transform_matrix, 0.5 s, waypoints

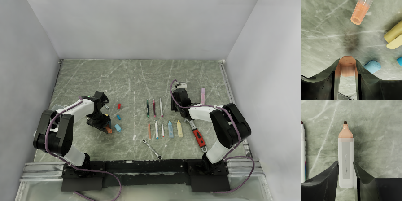R 357 -174 37, 72 5 -69, 5 -100 -2, 23. L 208 215 30, -2 0 -100, 89 -46 -2, 23. Camera -179 18 968, 52 -4 -85, -3 -100 3
right matrix: 0.687 0.052 0.725 0.357 0.018 -0.998 0.054 -0.174 0.727 -0.024 -0.687 0.037; gripper: 0.023
left matrix: 0.461 0.887 -0.023 0.208 0.887 -0.461 0.004 0.215 -0.007 -0.022 -1.000 0.030; gripper: 0.023

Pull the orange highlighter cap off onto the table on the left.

right matrix: 0.710 0.020 0.704 0.347 0.014 -1.000 0.014 -0.183 0.704 0.001 -0.710 0.022; gripper: 0.000
left matrix: 0.472 0.882 -0.011 0.211 0.882 -0.472 0.000 0.218 -0.005 -0.009 -1.000 0.015; gripper: 0.000
